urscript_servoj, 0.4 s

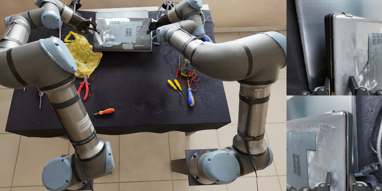R joints -75 -132 -84 -36 126 23, 734 -85 76, 9 63 -77, -2 -77 -64, 32. L joints -72 -134 -71 -79 53 28, 751 231 75, -1 -64 -77, -9 -76 64, 35. Camera 23 -15 953, 35 -1 -94, -4 -100 0
servoj([-1.3116, -2.3123, -1.4610, -0.6281, 2.2026, 0.4091]) # right
rq_move(163) # right
servoj([-1.2608, -2.3446, -1.2421, -1.3807, 0.9174, 0.4804]) # left
rq_move(153) # left

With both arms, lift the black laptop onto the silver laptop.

servoj([-1.3187, -2.3845, -1.3072, -0.7251, 2.2131, 0.3674]) # right
rq_move(171) # right
servoj([-1.2647, -2.3977, -1.1434, -1.3972, 0.9036, 0.4496]) # left
rq_move(182) # left
